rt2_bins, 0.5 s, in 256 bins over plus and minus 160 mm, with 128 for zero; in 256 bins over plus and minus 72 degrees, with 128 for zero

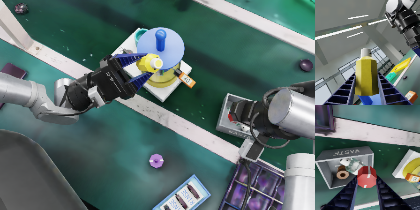R 497 -42 108, 0 29 -96, -50 83 25, 38. L 382 189 223, 72 -44 53, -4 -80 -60, 42. Camera 188 -68 869, 21 24 -95, 75 -66 0

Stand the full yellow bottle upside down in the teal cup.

0 128 129 124 128 129 128 191 128 128 128 128 128 128 181
